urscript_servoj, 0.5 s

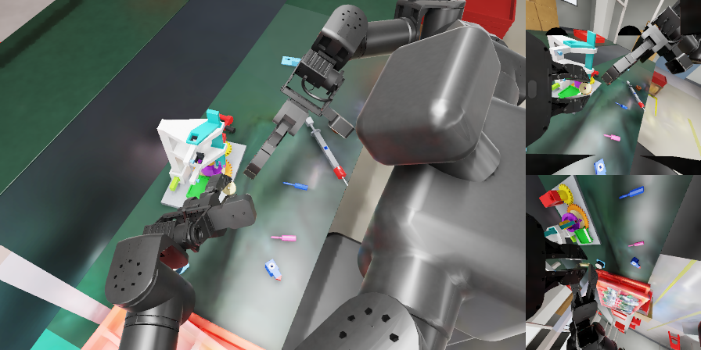R joints -16 -63 24 -132 43 -42 44, 326 -47 203, 27 71 -66, -25 71 66, 20. L joints -63 65 -80 -126 -1 -1 -36, 358 8 176, 18 -76 -62, -54 45 -71, 34. Camera 101 321 886, 25 -46 -85, -88 -47 0
servoj([-0.2838, -1.1076, 0.4197, -2.2966, 0.7443, -0.7278, 0.7651]) # right
rq_move(207) # right
servoj([-1.1070, 1.1339, -1.3978, -2.2033, -0.0244, -0.0113, -0.6362]) # left
rq_move(175) # left

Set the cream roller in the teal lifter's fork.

servoj([-0.3121, -1.0625, 0.4577, -2.2744, 0.7656, -0.7389, 0.7837]) # right
rq_move(255) # left
